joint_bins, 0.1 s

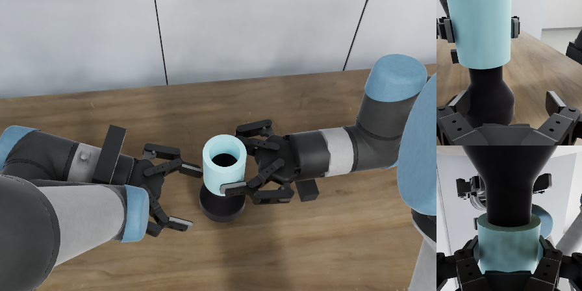R joints -193 -54 103 -33 -21 -17, 467 13 150, -12 99 10, -99 -12 -2, 60. L joints -191 -57 121 -135 -164 109, 450 64 84, -26 -93 -27, -96 27 1, 85. Camera 114 57 828, 50 -5 -86, -10 -100 0

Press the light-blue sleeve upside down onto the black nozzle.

128 135 114 136 130 127 59 131 126 127 130 129 128 255
